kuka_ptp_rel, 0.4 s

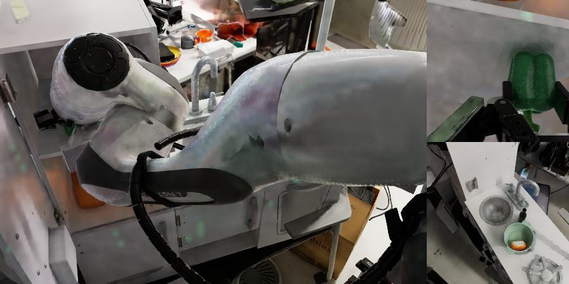R joints 39 42 -24 -79 -12 159 38, 834 283 287, 72 -3 -69, 4 100 0, 41. Camera 213 417 737, 59 -45 -67, -60 -80 0

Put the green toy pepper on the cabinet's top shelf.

PTP_REL {A1 0.14, A2 -0.02, A3 -0.17, A4 -0.17, A5 -0.12, A6 0.28, A7 0.29}
GRIP(62.4)
